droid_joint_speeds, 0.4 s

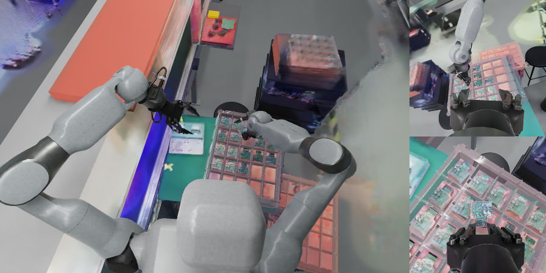R joints 58 58 -115 86 133 -41 16, 604 -212 102, 29 2 -96, 41 -91 10, 28. L joints 81 56 -66 -94 -83 2 65, 427 49 485, 7 -65 -75, -92 25 -30, 73. Camera -49 -9 1244, 49 2 -87, 7 -100 2

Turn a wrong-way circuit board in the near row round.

[0.23, 0.21, -0.44, 0.10, -1.92, 0.63, -1.23, 1.00, 0.00, 0.00, 0.00, 0.00, 0.00, 0.00, 0.00, 0.17]
